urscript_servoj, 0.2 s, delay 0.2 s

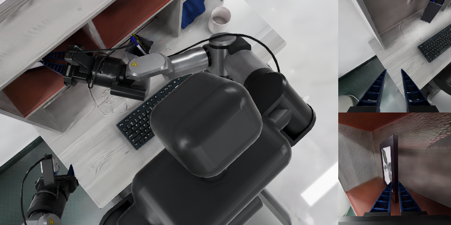R joints -49 -26 53 -102 27 36 -20, 523 125 390, 80 60 0, 60 -80 0, 15. L joints 30 57 20 -130 -103 -56 -62, 284 320 199, 51 -36 -79, -57 -82 0, 38. Camera 48 69 1246, 14 -12 -98, -66 -75 0
servoj([-0.8622, -0.4566, 0.9183, -1.7795, 0.4691, 0.6233, -0.3447]) # right
rq_move(218) # right
servoj([0.5305, 0.9952, 0.3457, -2.2668, -1.7921, -0.9687, -1.0886]) # left
rq_move(159) # left

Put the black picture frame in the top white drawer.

servoj([-0.8180, -0.4815, 0.9561, -1.9372, 0.4802, 0.7372, -0.3759]) # right
rq_move(255) # right
